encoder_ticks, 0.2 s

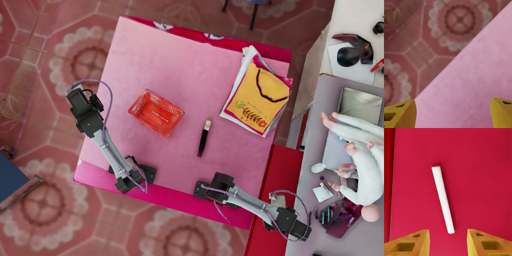R joints -102 81 81 -89 0 -116, -49 -413 195, -1 -2 -100, 25 -97 1, 25. L joints 48 69 86 -75 0 0, 179 390 286, 36 40 -85, 75 -66 0, 54. Camera -100 -104 1957, 18 5 -98, 27 -96 0
888,2969,2964,1041,2050,724,25,2599,2833,3022,1200,2047,2047,54

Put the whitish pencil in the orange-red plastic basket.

899,2958,2936,1090,2086,743,30,2599,2833,3022,1200,2047,2047,55
